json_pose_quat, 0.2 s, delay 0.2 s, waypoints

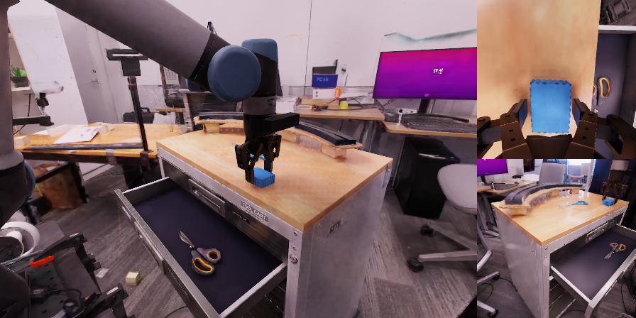R 563 -95 25, 0 0 -100, -100 -2 0, 55. Camera 188 -482 294, 58 72 -39, 77 -64 -3
{"arm": {"position": [0.563, -0.095, 0.025], "rotation": [0.001, 0.716, -0.698, 0.000], "gripper": 0.055}}

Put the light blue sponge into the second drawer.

{"arm": {"rotation": [0.001, 0.711, -0.703, -0.002], "gripper": 0.000}}
